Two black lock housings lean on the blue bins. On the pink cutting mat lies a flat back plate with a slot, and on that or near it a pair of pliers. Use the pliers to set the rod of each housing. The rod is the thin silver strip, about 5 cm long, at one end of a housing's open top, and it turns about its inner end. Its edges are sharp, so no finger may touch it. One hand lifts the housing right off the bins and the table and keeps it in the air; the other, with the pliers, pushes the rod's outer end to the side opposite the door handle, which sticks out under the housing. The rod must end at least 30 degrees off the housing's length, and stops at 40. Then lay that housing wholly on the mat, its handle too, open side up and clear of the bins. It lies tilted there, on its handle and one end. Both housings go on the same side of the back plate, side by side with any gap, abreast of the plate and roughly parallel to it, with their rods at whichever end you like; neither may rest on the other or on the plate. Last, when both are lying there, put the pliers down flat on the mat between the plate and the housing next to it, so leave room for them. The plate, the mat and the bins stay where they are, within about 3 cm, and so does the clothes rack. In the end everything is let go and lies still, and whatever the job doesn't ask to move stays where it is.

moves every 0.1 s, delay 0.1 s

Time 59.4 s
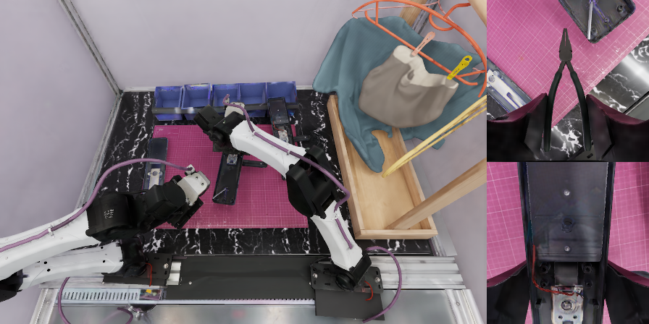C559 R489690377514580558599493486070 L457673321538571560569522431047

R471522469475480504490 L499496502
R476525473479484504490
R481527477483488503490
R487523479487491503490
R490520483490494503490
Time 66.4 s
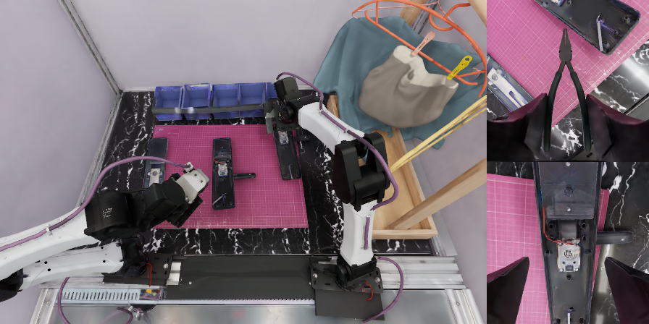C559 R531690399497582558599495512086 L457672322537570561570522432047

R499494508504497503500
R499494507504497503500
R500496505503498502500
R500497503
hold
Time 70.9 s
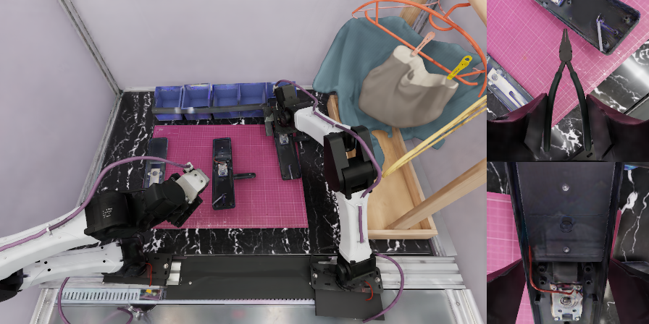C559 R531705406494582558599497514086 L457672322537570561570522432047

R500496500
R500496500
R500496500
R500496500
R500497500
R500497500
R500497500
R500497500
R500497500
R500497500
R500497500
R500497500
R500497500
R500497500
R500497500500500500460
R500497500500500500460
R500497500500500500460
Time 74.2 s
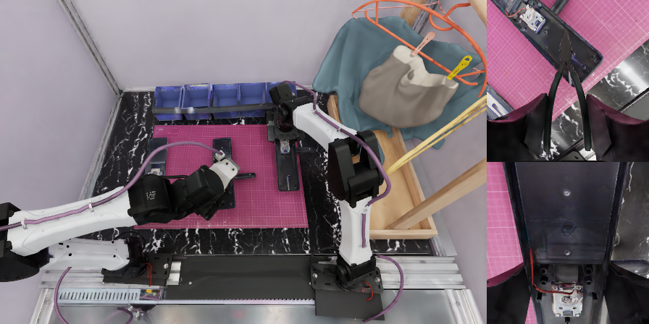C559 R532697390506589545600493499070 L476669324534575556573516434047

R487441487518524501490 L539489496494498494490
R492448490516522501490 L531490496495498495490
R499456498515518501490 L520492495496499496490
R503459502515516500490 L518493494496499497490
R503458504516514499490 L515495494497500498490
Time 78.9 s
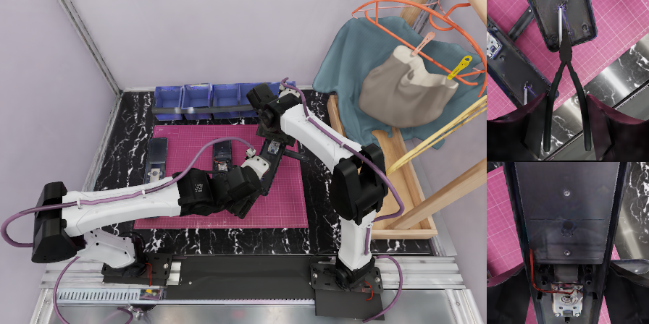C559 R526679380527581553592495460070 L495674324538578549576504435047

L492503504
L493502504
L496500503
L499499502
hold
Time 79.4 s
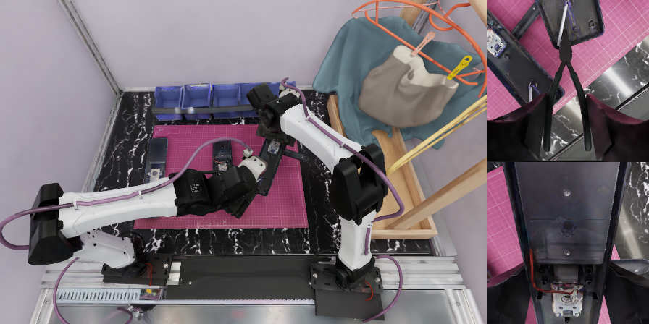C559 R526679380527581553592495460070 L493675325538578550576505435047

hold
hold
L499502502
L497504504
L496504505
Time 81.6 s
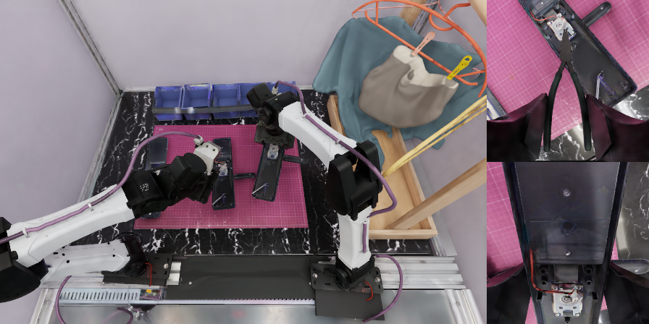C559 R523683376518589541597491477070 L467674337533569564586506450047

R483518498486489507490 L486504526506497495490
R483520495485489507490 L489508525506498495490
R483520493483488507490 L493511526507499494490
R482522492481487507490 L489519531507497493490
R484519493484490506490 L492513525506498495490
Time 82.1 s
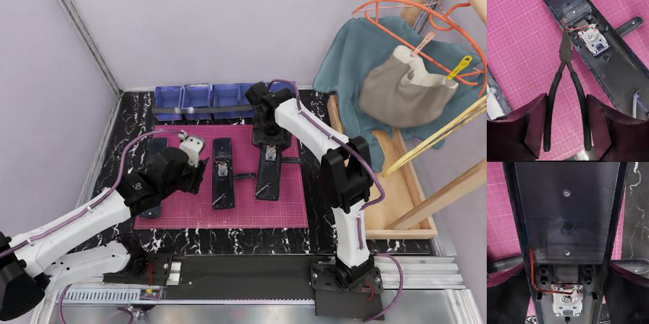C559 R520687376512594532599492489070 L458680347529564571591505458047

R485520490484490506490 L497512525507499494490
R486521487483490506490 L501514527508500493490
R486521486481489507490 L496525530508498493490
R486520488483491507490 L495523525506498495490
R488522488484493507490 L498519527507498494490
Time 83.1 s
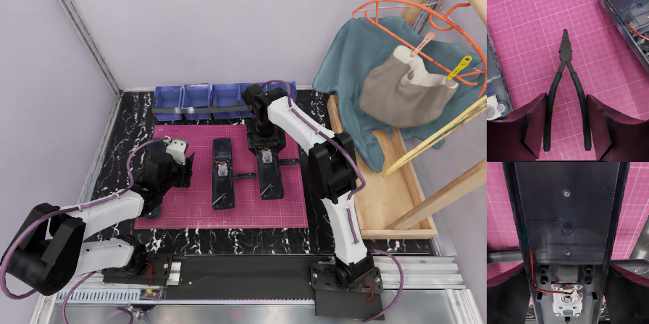C559 R515694376505598520600494506070 L445700362521556580596503473047

R493531487488499505490 L510491512507503495490
R493533487489500505490 L509492509505503496490
R494533486489500505490 L508497505502503497490
R494531486488500505490 L506499504501502498490
R494529487489500505490 L506501502
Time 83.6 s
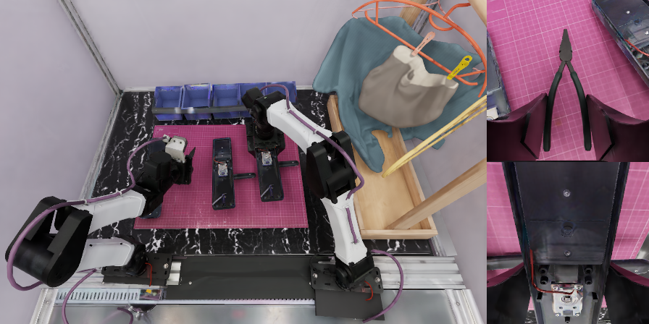C559 R515699376504598519600494507070 L446699365523550583596501472047

R493528488489500505490 L505501502
R494529487489500505490 L504500502
R495527485489500504490 L504499501
R495525485489500504490 L503498501
R495522485488500504490 L502498501
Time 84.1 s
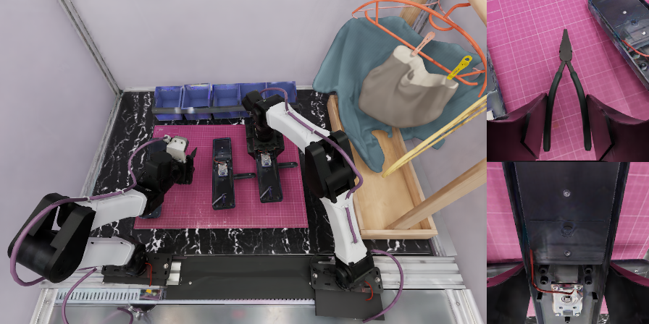C559 R515702376504598519600495507070 L447699366525550583596500471047

R495520485489500504490 L500498501
R495519485489500505490
R495518486489500505490
R495517486489500504490
R496514487491500503490
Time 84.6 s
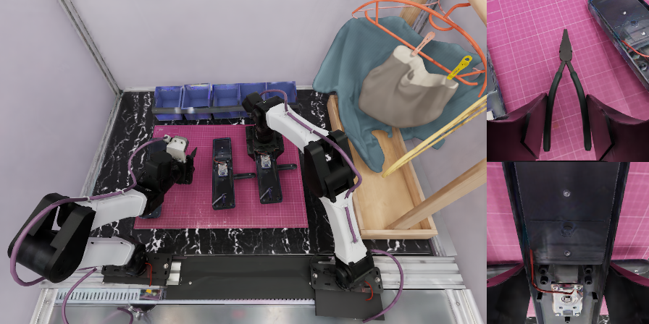C559 R515704376503599517600496507070 L447699366525550583596500471047

R496506489493500503490
R497498492496500503490
R497496494498500502490
R497496494498500502490
R498496495
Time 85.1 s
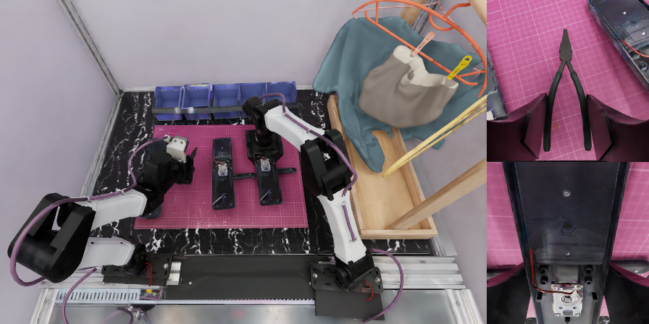C559 R514708374502599512600497507070 L447699366525550583596500471047

R498496496
R498496497
R498496499
R498496500
R499496501
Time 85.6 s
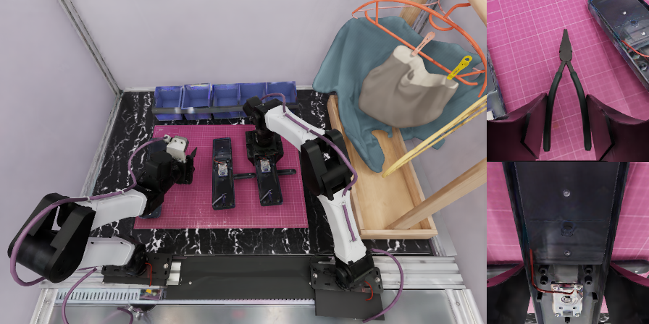C559 R514708373501600510600498508070 L447699366525550583596500471047

R499496501
R499496501501500501518
R499496501501500501518
R499497501501500501517
R502503502
R504515502499500496500
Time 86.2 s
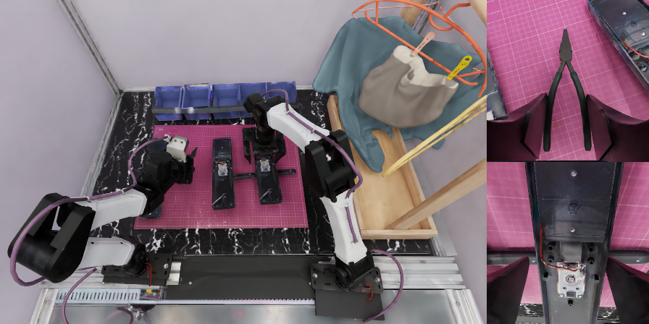C559 R513702372496599511600503507086 L447699366525550583596500471047

R505521501498500495500
R505520501498500495500
R505507498498500495500 L500509500
R505491494498500496500 L500519500
R503475492 L500525500
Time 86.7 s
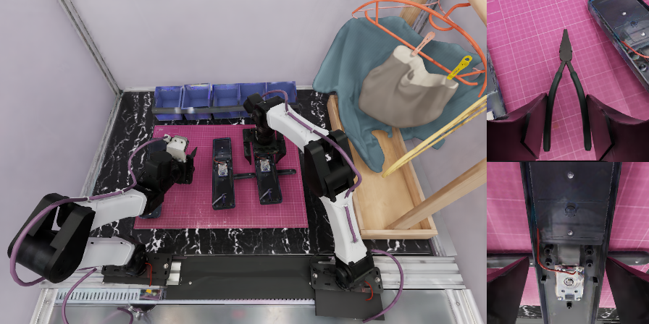C559 R513704372499600510600501507086 L447699366525550583596500471047

R503465492 L499529498
R502463491 L498527495
R502469491 L498518495
R501468491 L498514495
R500467492503500500500 L497513494
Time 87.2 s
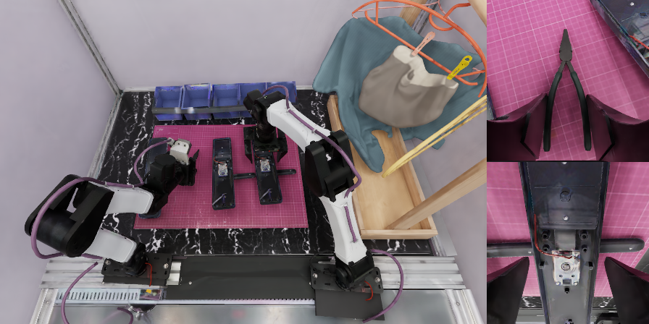C559 R514700371501600507600499506086 L448705367525550583596500471047

R499466494504499501500 L497515493
R499466495504499501500 L496517491
R499467495504499501500 L496517490
R499468495504500501500 L496516490
R499470494503499501500 L496517490
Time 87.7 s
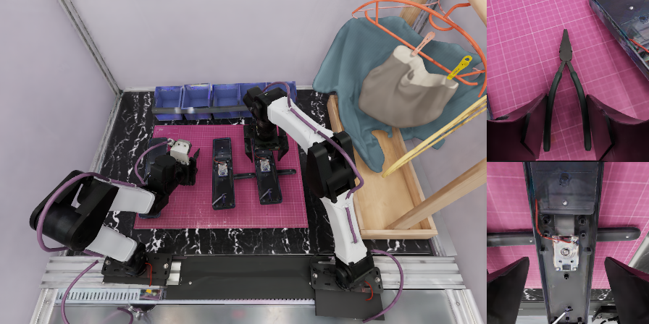C559 R514695369501600507600499506086 L448706368525548584596500471047

R500471495503499501500 L495517490
R499473496504499501500 L495515490
R499476496504499501500 L495514490497500501490
R499479496503499501500 L496513490
R499480497503500501500 L496513490
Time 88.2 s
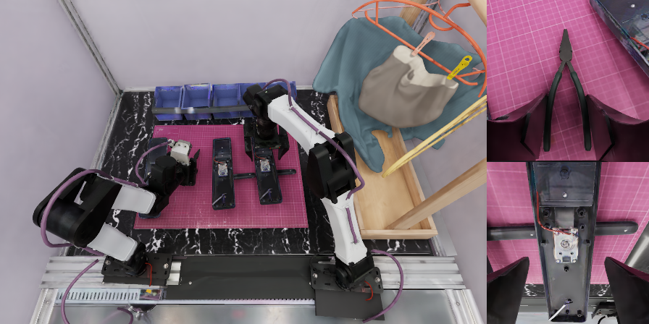C559 R514693369501600507600498506086 L448707368526548584596500471047

R500480497503500501500 L497512490
R499481498504500501500 L498508494
R499486499503500501500 L499502498
R499493500 L499502499
L499502499
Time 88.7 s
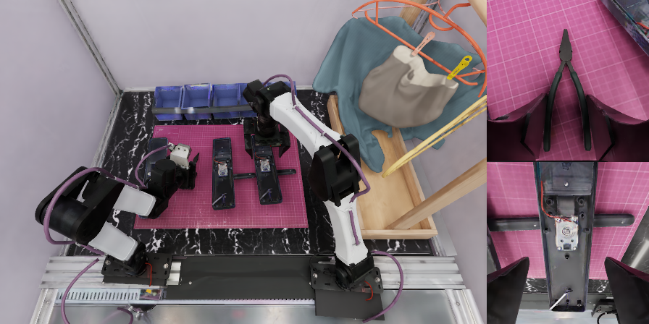C559 R514686368500599511600500507086 L447710366525549583596500471047

R501507500 L500502499
R501507500 L500502499
R501507500 L500502499
R501507501 L499502499
R501507501 L499502499
R501507500 L499501499
R501507500 L500502499
R501507501
R501507500
R500506500
R500503500
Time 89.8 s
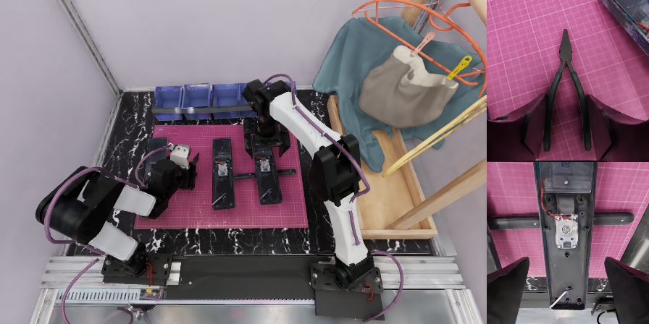C559 R514687368500600510600499507086 L447710366525549583596500471047

hold
hold
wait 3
L499501499500500500523
L499501499500500500523
L500501499500500500522
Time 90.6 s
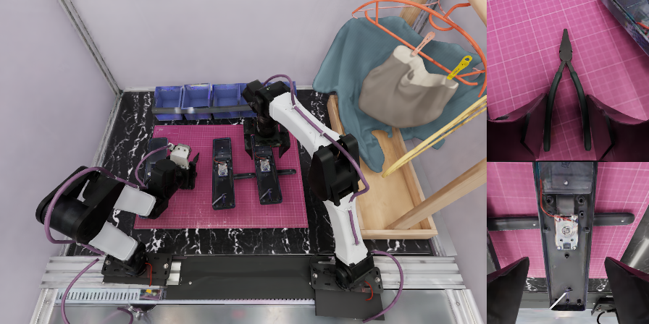C559 R514687368501600510600499507086 L447710366525549583596500471056

hold
hold
hold
hold
L499480499
L500460499
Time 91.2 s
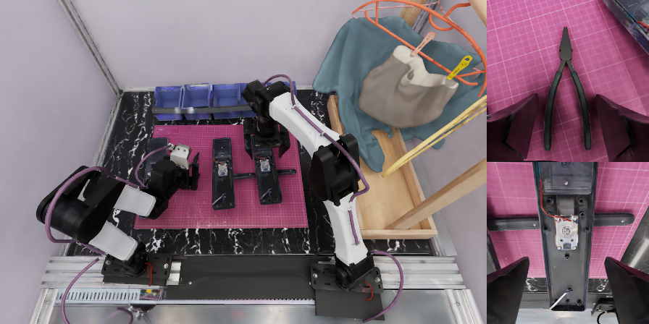C559 R514687368501600510600499507086 L447710366525549583596500471068

L500441500
L502428504
L501451504
L499481497494500503500
L497504494492500504500
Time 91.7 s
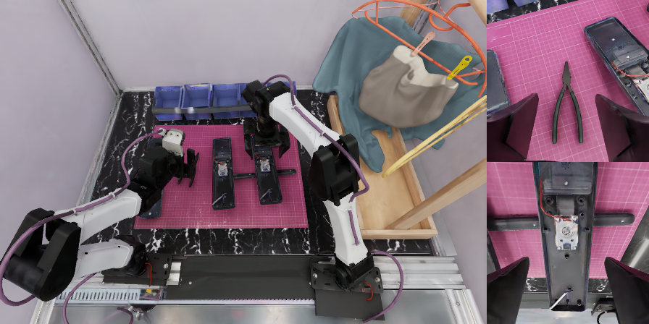C559 R514687368501600510600499507086 L448689368526543586596499471068

L498505496494500503500
L500496501
L501492504
L502489506
L502489507
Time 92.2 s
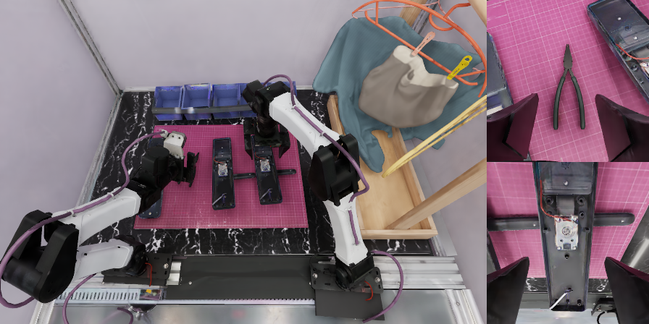C559 R514687368501600510600499507086 L446693365524552582596500471068

L502492505
L501496502
hold
hold
hold
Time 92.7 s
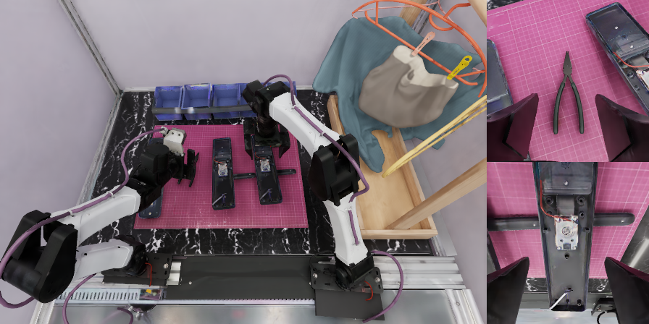C559 R514687368501600510600499507086 L447690366525550583596500471068

hold
hold
hold
hold
hold
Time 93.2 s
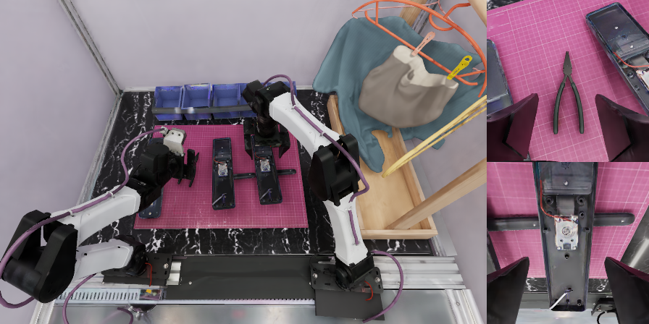C559 R514687368501600510600499507086 L447690366525550583596500471068

hold
hold
hold
hold
hold
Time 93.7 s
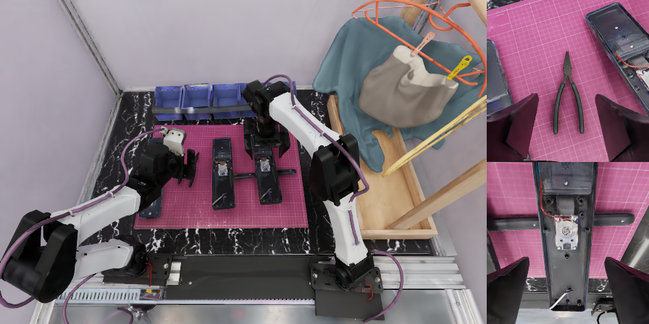C559 R514687368501600510600499507086 L447690366525550583596500471068

done
